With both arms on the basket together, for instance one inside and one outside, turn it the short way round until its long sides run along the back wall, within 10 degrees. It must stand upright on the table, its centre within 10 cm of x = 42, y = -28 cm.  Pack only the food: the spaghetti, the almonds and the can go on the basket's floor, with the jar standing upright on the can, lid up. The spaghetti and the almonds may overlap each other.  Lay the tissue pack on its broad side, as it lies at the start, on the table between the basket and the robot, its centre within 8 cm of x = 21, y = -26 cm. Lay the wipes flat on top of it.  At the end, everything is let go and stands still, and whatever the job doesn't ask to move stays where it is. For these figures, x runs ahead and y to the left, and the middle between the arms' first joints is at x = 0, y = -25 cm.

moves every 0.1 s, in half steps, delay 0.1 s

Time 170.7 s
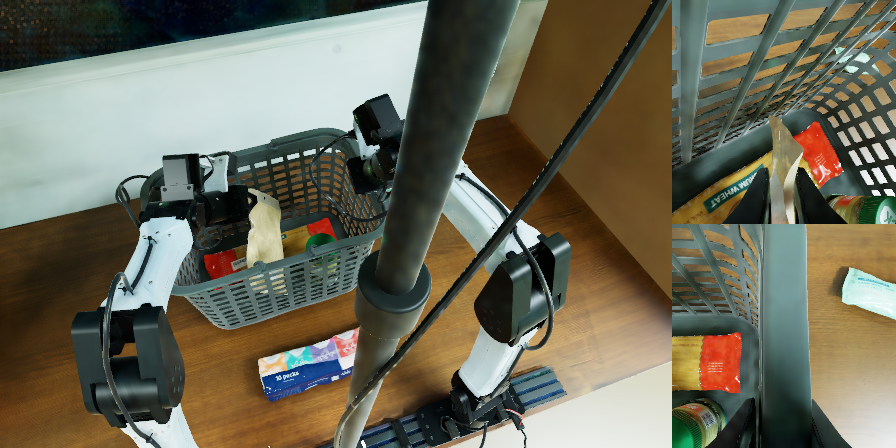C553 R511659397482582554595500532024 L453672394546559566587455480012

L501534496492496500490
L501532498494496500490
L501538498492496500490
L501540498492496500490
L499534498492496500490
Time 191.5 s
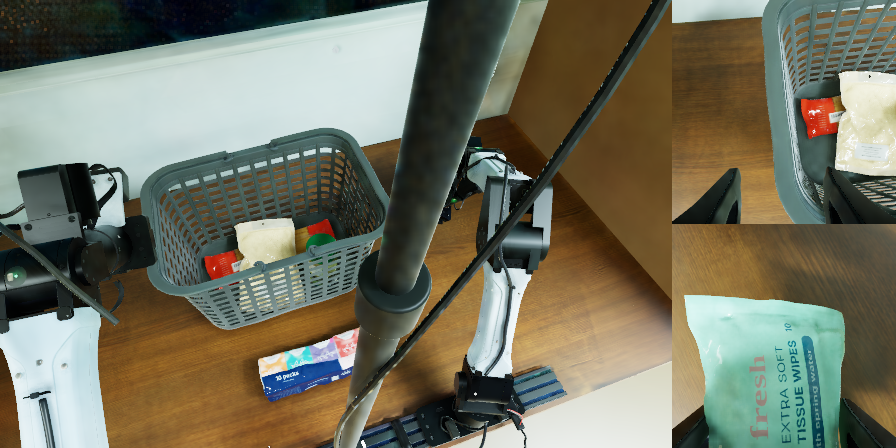C553 R543707414445581518517489598060 L419630341483572567597500524041

R497398430520494518500
R494400448520496518500
R493402446519496520500
R493406438517494520500
R494408426517494521500
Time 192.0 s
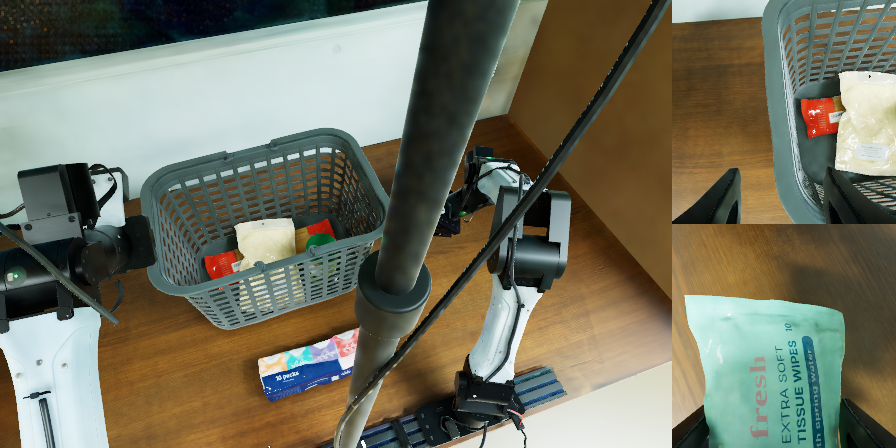C553 R545704399444582516514491599060 L419630341483572567597500524041

R492408448521496521500
R488410447521496521500
R487414438519496520500
R488414424517496521500
R488416449519496520500
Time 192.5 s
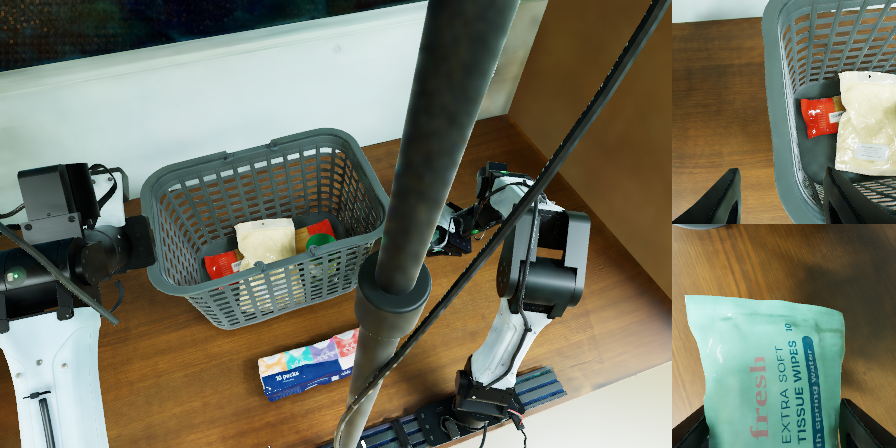C553 R547700383443581513512492599060 L419630341483572567597500524041

R485420450521498521500
R480424440521498521500
R478424423519500520500
R479424448521500521500
R468430451519502520500
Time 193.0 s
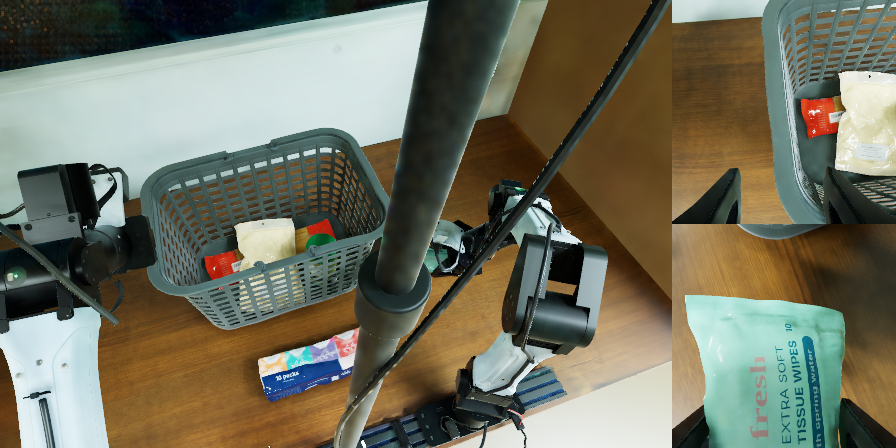C553 R547695369442581512509492599060 L419630341483572567597500524041

R460436445517504520500
R451436430515508519500
R458436451517508520500
R440442456515510519500
R423448455513510520500
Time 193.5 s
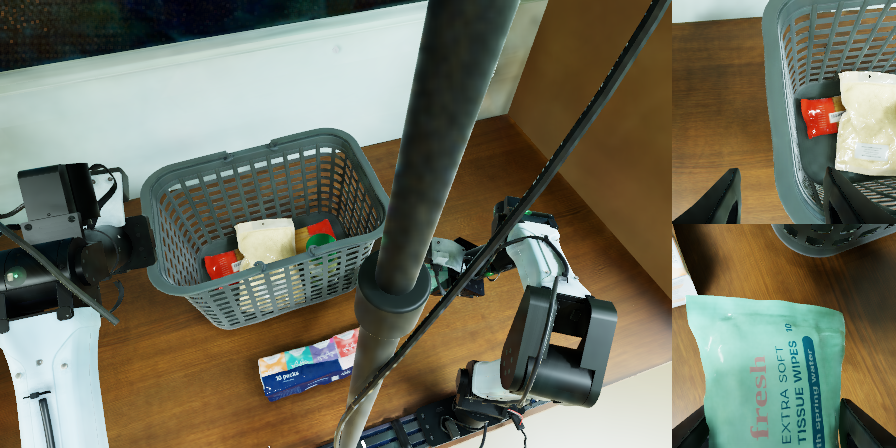C553 R543692357443581515510489599060 L419630341483572567597500524041

R410446449511512520500
R431448464509514519500
R430456468507516519500
R422460467507514519500
R412460460505512518500
